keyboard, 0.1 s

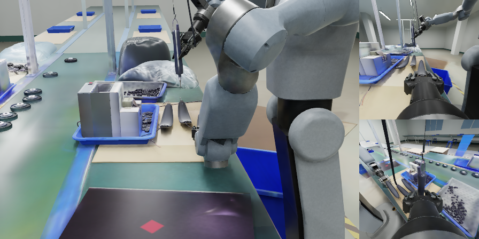R -12 285 1524, -52 64 -57, -71 5 70, 30. L 72 448 1186, -3 26 97, 100 0 3, 37. Camera 480, 0 33 94, 100 1 0

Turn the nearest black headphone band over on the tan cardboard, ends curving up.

R> x30 L> a1 r5 s6 k3 z13
